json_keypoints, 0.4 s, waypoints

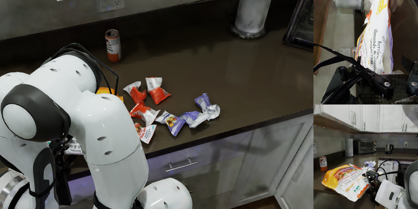R 368 190 75, 82 -55 -16, -18 3 -98, 86. Camera -316 -5 1047, 64 -7 -76, -12 -99 0
{"arm": {"points": [269.6, 255.2, 94.3, 377.5, 188.2, 126.7, 358.9, 191.4, 22.6]}}

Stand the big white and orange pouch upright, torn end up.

{"arm": {"points": [268.3, 256.3, 94.3, 376.5, 190.4, 125.0, 358.5, 192.7, 25.0]}}
